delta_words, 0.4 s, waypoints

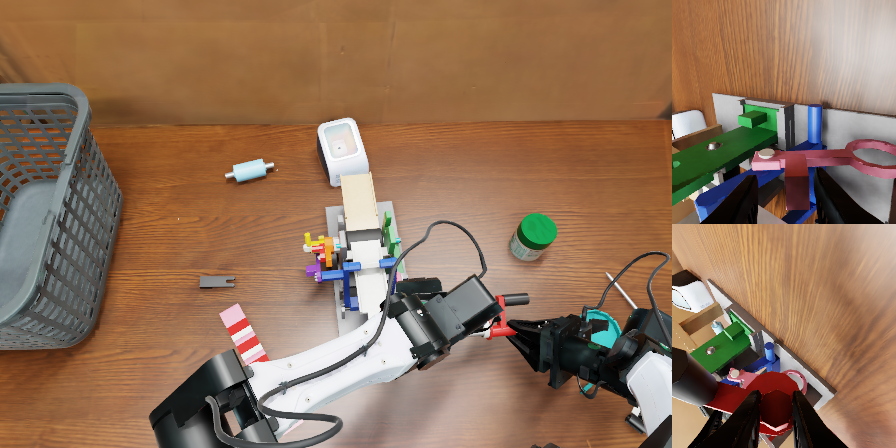R 290 772 217, -62 58 53, 6 71 -71, 19. L 124 734 263, 8 79 61, 10 60 -80, 31. Camera 866, -1 88 48, 100 1 0

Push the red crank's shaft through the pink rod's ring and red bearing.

R right 1 tipaway 0 close 11 L left 8 down 20 away 4 tipnear 2 tipleft 1 open 1
